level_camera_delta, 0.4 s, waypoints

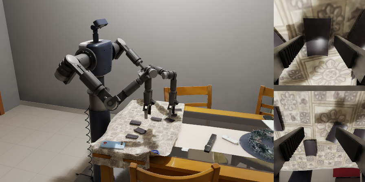R 77 762 1577, 1 100 1, -36 1 -93, 64. L 280 859 1804, -1 100 0, -47 0 -88, 63. Camera 869, 0 34 94, 100 0 0

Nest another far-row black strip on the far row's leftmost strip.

R500500500500499500502 L501496502500500500481
